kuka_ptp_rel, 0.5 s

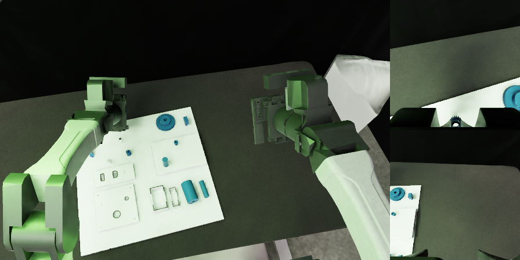R joints 1 73 71 -42 0 0, 334 -249 220, 72 1 -69, 0 -100 0, 74. L joints -13 123 94 -18 0 0, 524 127 60, 65 -15 -74, -22 -97 0, 12. Camera 14 -4 827, 50 -9 -86, -19 -98 0

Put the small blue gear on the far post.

L: PTP_REL {A1 0.09, A2 0.37, A3 -0.73, A4 1.13, A5 0.06, A6 0.06}
L: GRIP(0.0)
